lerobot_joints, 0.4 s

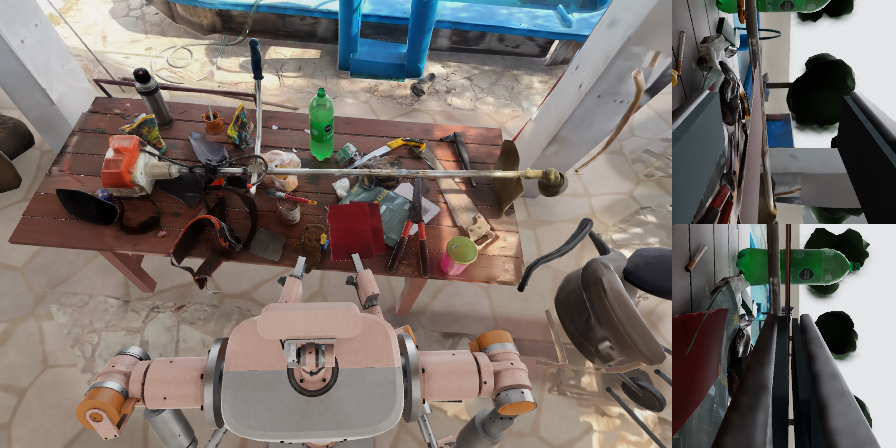R joints 76 -95 -105 -101 -32 -2 -66, 432 -130 129, 97 25 1, -1 -1 100, 1. L joints -52 -108 138 -115 -66 -17 17, 402 48 157, 97 -26 3, -4 -1 100, 42. Camera -133 -19 1316, 51 -4 -86, -3 -100 2
{"right_j1.pos": 75.9, "right_j2.pos": -95.4, "right_j3.pos": -104.8, "right_j4.pos": -100.9, "right_j5.pos": -31.8, "right_j6.pos": -2.4, "right_j7.pos": -66.4, "right_grip.pos": 2, "left_j1.pos": -51.8, "left_j2.pos": -107.6, "left_j3.pos": 138.5, "left_j4.pos": -115.3, "left_j5.pos": -65.6, "left_j6.pos": -16.9, "left_j7.pos": 16.5, "left_grip.pos": 54}

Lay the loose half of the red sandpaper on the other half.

{"right_j1.pos": 77.0, "right_j2.pos": -94.8, "right_j3.pos": -100.2, "right_j4.pos": -97.2, "right_j5.pos": -31.4, "right_j6.pos": -4.6, "right_j7.pos": -65.4, "right_grip.pos": 0, "left_j1.pos": -51.8, "left_j2.pos": -107.6, "left_j3.pos": 138.5, "left_j4.pos": -115.3, "left_j5.pos": -65.6, "left_j6.pos": -16.9, "left_j7.pos": 16.5, "left_grip.pos": 54}
